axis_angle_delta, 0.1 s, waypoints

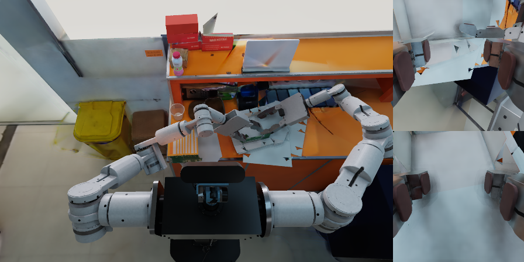R 574 -359 35, -2 67 -74, 100 3 0, 100. L 466 -267 125, 12 -65 -75, 14 -74 66, 102. Camera -125 28 1280, 47 2 -88, 0 -100 -2

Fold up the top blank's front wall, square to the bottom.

right position: 0.0 -0.1 0.0; rotation: -0.88 -0.39 0.27 0.7; gripper: 10.1
left position: 0.0 -0.5 0.1; rotation: -0.29 -0.17 -0.94 0.9
